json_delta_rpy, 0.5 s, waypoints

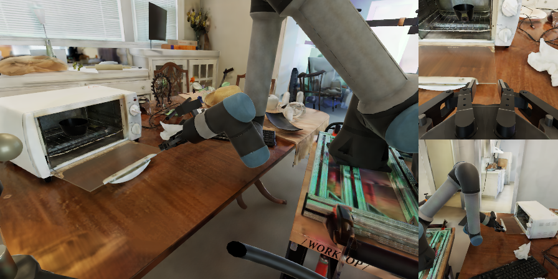R 572 117 76, 80 -18 -57, -22 -98 0, 38. Camera 287 674 374, 23 -88 -41, -96 -28 4

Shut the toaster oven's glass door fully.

{"arm": {"position": {"x": -1.7, "y": 0.0, "z": -2.7}, "rotation": {"roll": 0.2, "pitch": 0.6, "yaw": 0.3}}}
